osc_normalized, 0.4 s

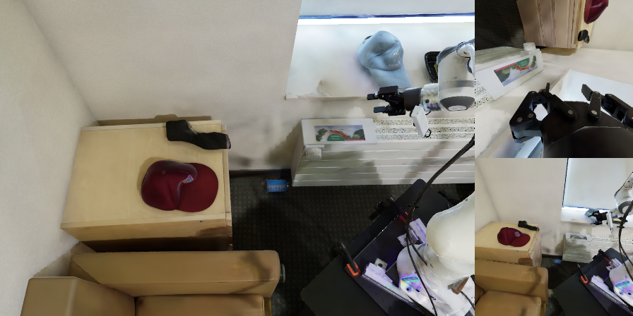R 472 -308 124, 71 45 -54, 40 36 84, 80. Camera 189 547 1196, 35 -29 -89, -64 -77 0

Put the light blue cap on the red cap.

[-0.181, -0.272, -0.029, 0.089, -0.230, -0.392, -0.38]
